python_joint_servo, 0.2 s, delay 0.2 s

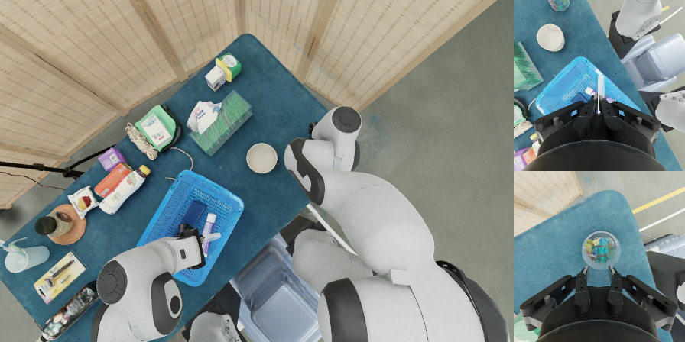R joints -60 -9 25 -160 9 152 21, 304 -480 114, 1 0 -100, -94 33 -1, 39. L joints -27 -28 -5 -156 -22 128 52, 291 15 236, -11 -24 -96, -91 40 0, 3. Camera 288 -201 1016, 8 -6 -99, -62 -79 0
right.servo_j([-1.055, -0.164, 0.438, -2.795, 0.153, 2.656, 0.363])
right.gripper.move(0.039)
left.servo_j([-0.472, -0.480, -0.081, -2.727, -0.388, 2.241, 0.901])
left.gripper.move(0.003)

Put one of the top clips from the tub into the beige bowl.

right.servo_j([-1.064, -0.115, 0.442, -2.790, 0.105, 2.682, 0.405])
right.gripper.move(0.040)
left.servo_j([-0.466, -0.505, -0.072, -2.735, -0.384, 2.225, 0.910])
left.gripper.move(0.000)
